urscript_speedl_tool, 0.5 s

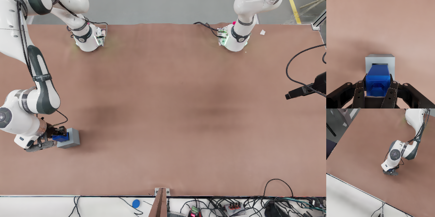R -560 918 175, -2 100 0, -96 -2 -28, 47. Camera 1046, -1 94 33, 100 1 0

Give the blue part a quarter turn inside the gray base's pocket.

speedl(in_tool([-0.001, 0.000, -0.002, 0.00, 0.00, 1.19]), a=5)
rq_move(235)
